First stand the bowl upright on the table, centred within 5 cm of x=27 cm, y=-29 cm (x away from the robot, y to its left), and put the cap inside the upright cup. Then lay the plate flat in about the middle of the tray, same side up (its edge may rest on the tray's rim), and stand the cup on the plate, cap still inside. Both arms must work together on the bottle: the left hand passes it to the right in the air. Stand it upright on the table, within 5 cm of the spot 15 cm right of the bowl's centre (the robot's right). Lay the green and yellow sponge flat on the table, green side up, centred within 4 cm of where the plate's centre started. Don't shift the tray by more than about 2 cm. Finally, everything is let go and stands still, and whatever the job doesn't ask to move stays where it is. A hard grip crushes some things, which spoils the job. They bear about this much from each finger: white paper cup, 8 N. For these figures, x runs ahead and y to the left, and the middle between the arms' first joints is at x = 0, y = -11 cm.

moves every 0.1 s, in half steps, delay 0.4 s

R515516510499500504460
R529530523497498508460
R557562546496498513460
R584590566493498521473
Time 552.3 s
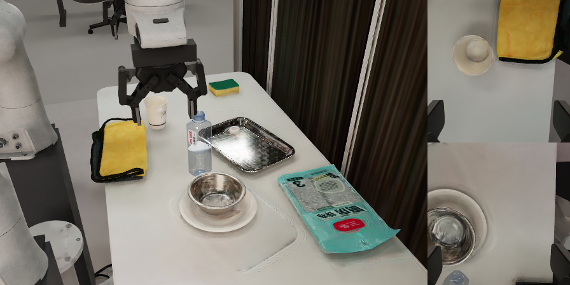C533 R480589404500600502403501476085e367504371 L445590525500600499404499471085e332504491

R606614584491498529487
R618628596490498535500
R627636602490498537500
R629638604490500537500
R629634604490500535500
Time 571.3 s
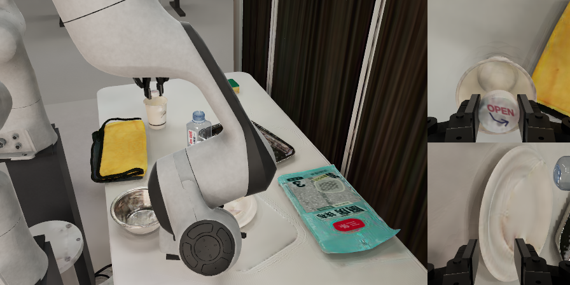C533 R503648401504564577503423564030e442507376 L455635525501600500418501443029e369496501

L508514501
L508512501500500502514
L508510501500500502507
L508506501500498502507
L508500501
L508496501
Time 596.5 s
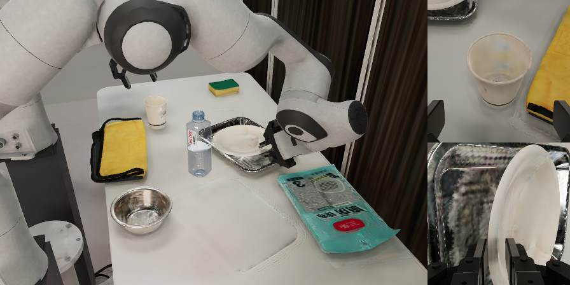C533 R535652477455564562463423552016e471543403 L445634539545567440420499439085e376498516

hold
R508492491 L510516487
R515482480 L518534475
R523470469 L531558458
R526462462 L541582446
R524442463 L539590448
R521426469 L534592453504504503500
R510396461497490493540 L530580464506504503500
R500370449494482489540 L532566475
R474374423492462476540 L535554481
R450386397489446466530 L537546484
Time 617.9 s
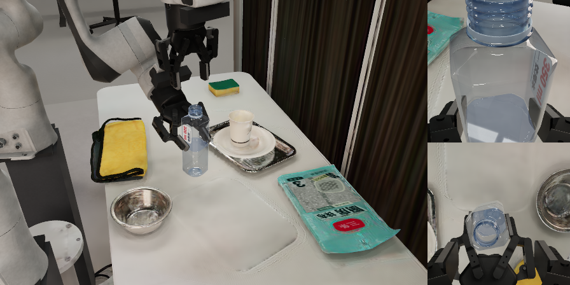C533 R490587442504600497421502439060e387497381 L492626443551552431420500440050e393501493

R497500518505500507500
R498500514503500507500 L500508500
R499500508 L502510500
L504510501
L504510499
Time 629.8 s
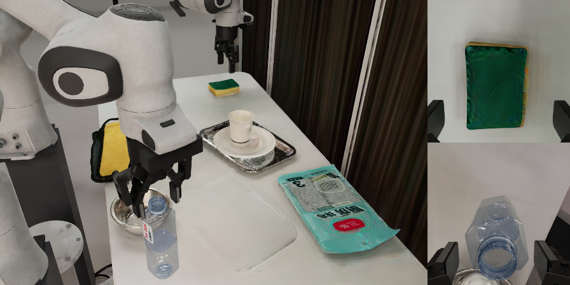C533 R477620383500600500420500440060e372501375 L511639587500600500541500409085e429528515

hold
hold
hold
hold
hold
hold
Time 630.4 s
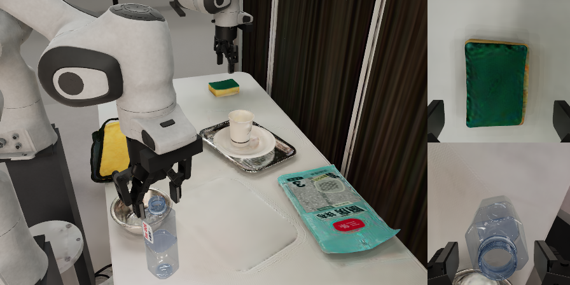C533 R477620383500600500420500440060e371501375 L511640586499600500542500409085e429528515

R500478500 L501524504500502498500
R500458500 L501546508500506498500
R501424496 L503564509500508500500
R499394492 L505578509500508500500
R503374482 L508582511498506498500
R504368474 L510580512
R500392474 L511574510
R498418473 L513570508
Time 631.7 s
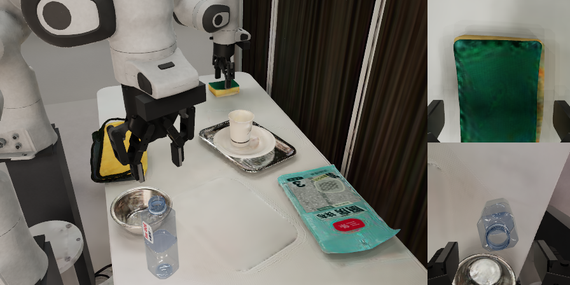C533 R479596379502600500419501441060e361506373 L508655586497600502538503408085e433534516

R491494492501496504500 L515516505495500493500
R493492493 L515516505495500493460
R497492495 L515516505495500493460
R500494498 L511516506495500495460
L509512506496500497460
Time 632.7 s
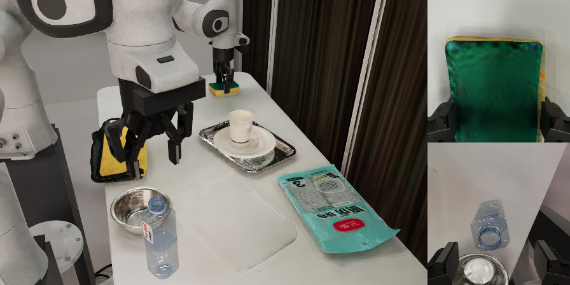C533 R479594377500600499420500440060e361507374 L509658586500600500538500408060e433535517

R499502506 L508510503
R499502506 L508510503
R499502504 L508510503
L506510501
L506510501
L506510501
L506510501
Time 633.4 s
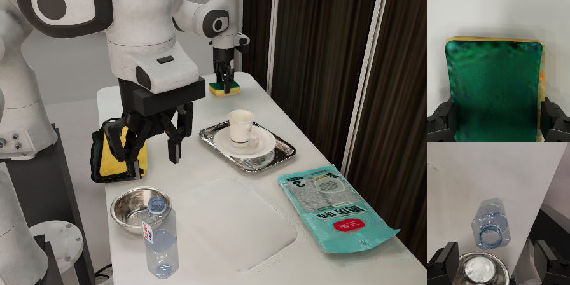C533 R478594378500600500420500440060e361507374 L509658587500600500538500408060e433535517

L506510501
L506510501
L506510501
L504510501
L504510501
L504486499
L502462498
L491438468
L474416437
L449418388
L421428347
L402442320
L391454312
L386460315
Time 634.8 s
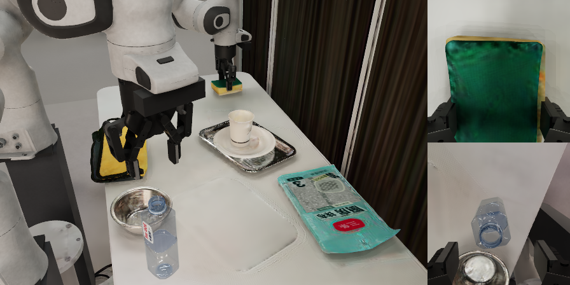C533 R478594378500600500420500440060e361507374 L511652583502600500537499407060e431531514

L385462321
L386460328
L388460330
L394462327
L399464326
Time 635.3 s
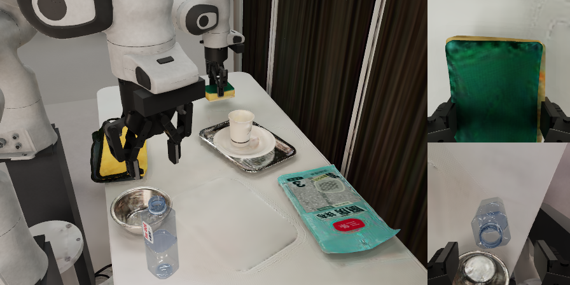C533 R478594378500600500420500440060e361507374 L500647551501600500538500407060e418516502

L415472322
L432478321
L460486321
L482494323
L506502327
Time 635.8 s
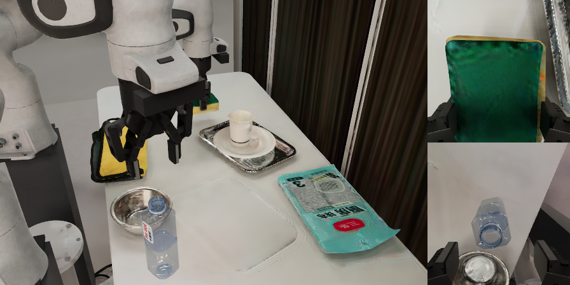C533 R478594378500600500420500440060e361507374 L487642520500600501538501408060e403505495

L523508334
L540514338
L550520342
L554526341504498503490
L555530337503496505490
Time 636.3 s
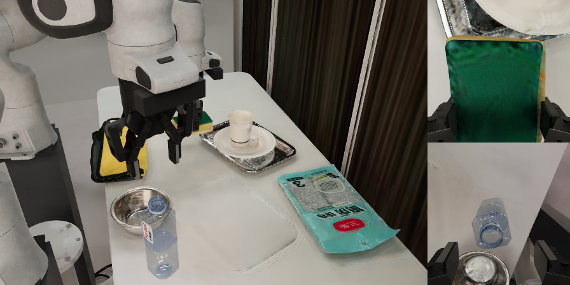C533 R478594378500600500420500440060e361507374 L485641485501600498537498407060e397503490

L557528335503496505490
L557526335503496505490
L556526341503496505490
L555528349503496505490
L542546391503496505490
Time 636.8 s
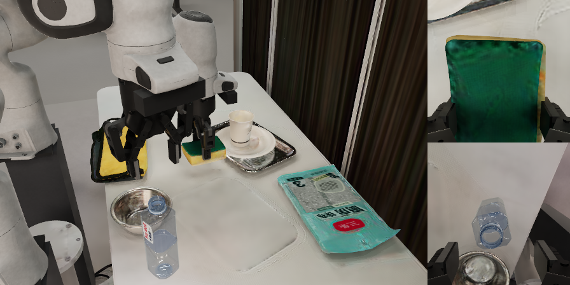C533 R478594378500600500420500440060e361507374 L495644455502600498536498407060e404510477

L530562430504496503490
L515562470504496503490
L505556493504494503490
L500536500
L496518501
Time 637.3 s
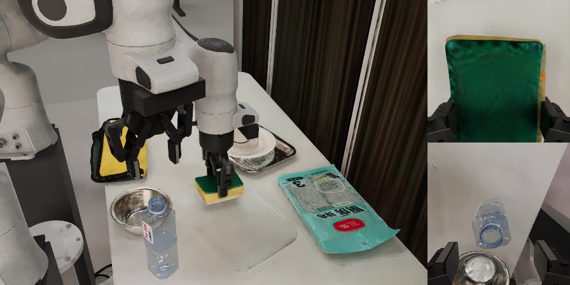C533 R478594378500600500420500440060e361507374 L504652428501600499536498407060e412521465

L496502499
L494500499
L494500499
L494500499
L494500499500496500525
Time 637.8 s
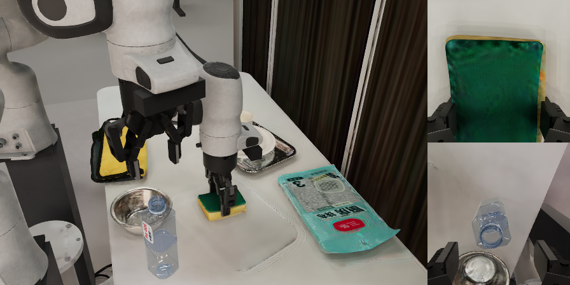C533 R478594378500600500420500440060e361507374 L504659428500600500537500407060e415527461

L494500499500496500525
L494500499500496500525
L494500501500498500518
L496498501
L497498504
L497496504
L498496502
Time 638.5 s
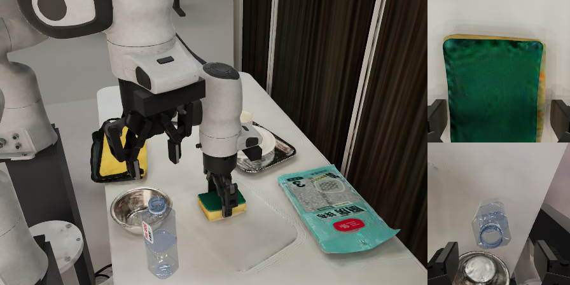C533 R478594378500600500420500440060e361507374 L504659428500600500538500408085e415527461

L498496502
L498494502
L498494502
L498494502
L498494502
L498494502
L498496502
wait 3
L500478500
L500456500
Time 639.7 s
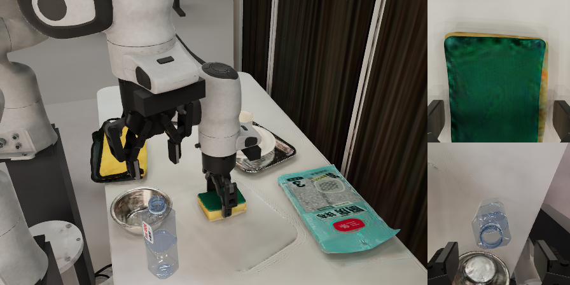C533 R478594378500600500420500440060e361507374 L504659428500600500538500408085e415526462

L500428500
L497406504
L497382508
L494368511506502501500
L492386511508500501500
L492410509508500499500
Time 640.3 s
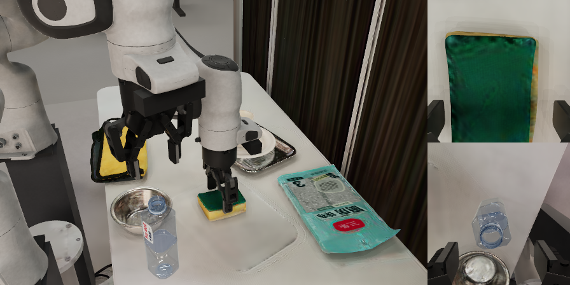C533 R478594378500600500420500440060e361507374 L504652427500600497539498408085e413523464

L492452509508500499500
L494484509508500499500
L496504510510502500500
L498510510510502500500
L500508510510502500500
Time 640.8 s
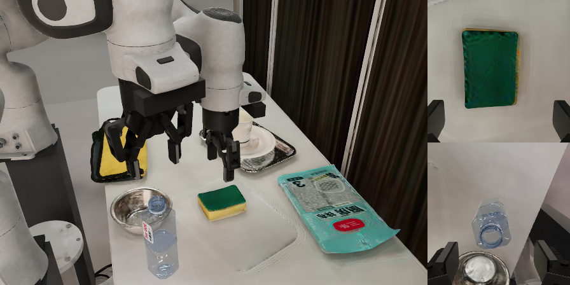C533 R478594378500600500420500440060e361507374 L504631427500600496538496408085e407515469

L503506509508500499500
L505504507506500499500
L506504503
L504504501
L504504499
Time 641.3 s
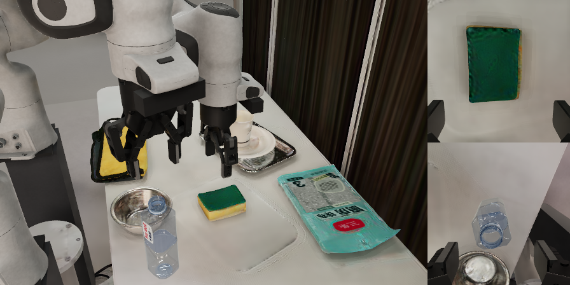C533 R478594378500600500420500440060e361507374 L503631428500600498538498408085e405514470

L504504499
L504502499
L507500497
L507498497
L505496497
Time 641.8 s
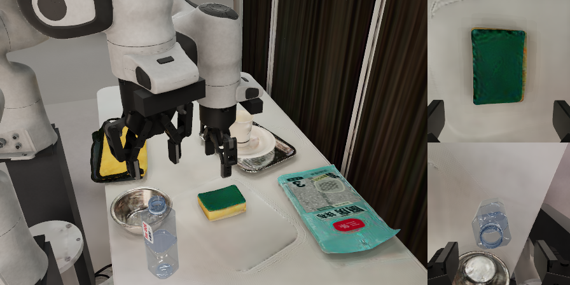C533 R478594378500600500420500440060e361507374 L503631428500600500538500408085e405514469

L504498499
hold
hold
hold
hold
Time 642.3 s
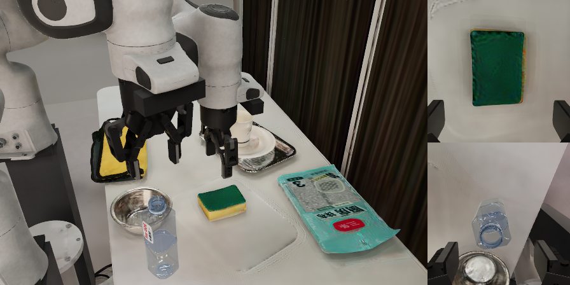C533 R478594378500600500420500440060e361507374 L504631428500600500538500407085e406514469

hold
hold
hold
hold
hold
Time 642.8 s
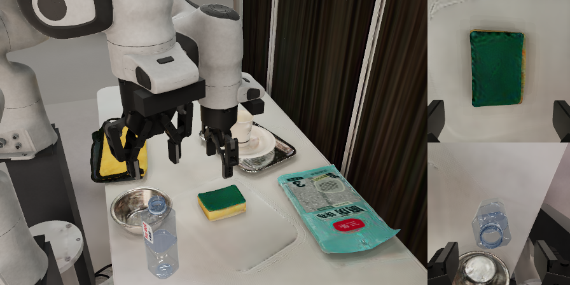C533 R478594378500600500420500440060e361507374 L504631428500600500538500407085e406514469

hold
hold
hold
hold
hold
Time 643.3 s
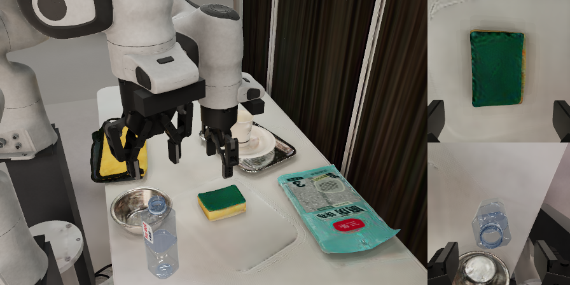C533 R478594378500600500420500440060e361507374 L504631428500600500538500408085e406514469

hold
hold
hold
hold
hold
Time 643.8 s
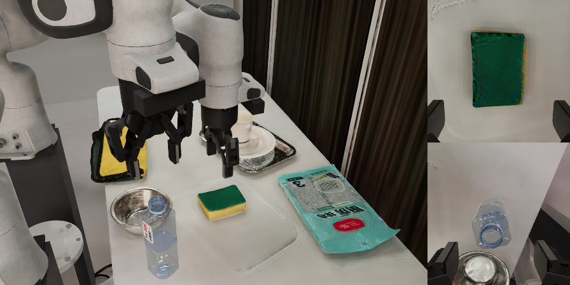C533 R478594378500600500420500440060e361507374 L504631428500600500538500408085e406514469

done
